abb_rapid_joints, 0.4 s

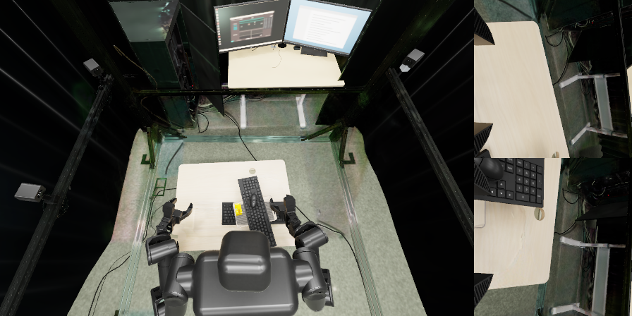R joints 22 -15 -14 -160 -40 80 -14, 364 -225 224, 79 13 -60, 16 -99 0, 85. L joints 27 14 29 -154 2 66 -41, 363 316 229, 78 -25 -57, -32 -95 -3, 85. Camera 67 10 1328, 45 0 -89, -4 -100 -2
T_ROB_R: MoveAbsJ [22.3,-14.9,-14.1,-160.4,-40.1,80.0,-14.5], vmax, fine, tool0;
T_ROB_R: g_MoveTo 85.2;
T_ROB_L: MoveAbsJ [27.3,14.3,28.8,-154.5,2.1,66.3,-41.5], vmax, fine, tool0;
T_ROB_L: g_MoveTo 85.3;

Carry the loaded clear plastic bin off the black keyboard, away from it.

T_ROB_R: MoveAbsJ [24.4,-16.6,-17.3,-159.7,-50.1,80.4,-20.2], vmax, fine, tool0;
T_ROB_R: g_MoveTo 61.9;
T_ROB_L: MoveAbsJ [41.0,22.0,20.6,-154.5,2.5,49.4,-40.2], vmax, fine, tool0;
T_ROB_L: g_MoveTo 61.8;
